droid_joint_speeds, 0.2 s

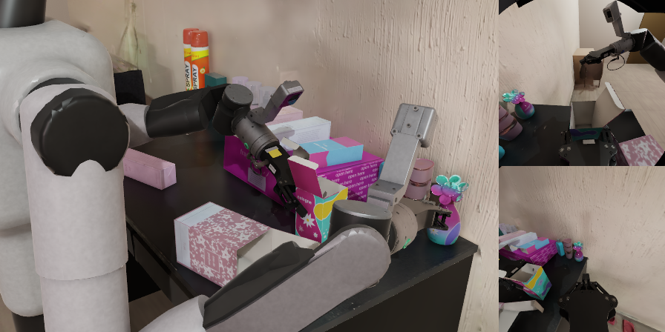R joints -8 13 35 -125 2 45 53, 451 -314 208, 90 32 -29, 33 -94 -1, 0. L joints -37 25 46 -94 -22 32 -49, 430 -98 124, 10 -87 -48, -99 -11 -1, 63. Camera -118 -704 559, 51 76 -41, 83 -56 0

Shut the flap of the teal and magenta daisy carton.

[-0.23, 0.11, 0.13, -0.01, 0.11, -0.16, 0.28, 1.00, -0.24, -0.31, 0.14, 0.37, 0.07, -0.01, -0.11, 0.25]
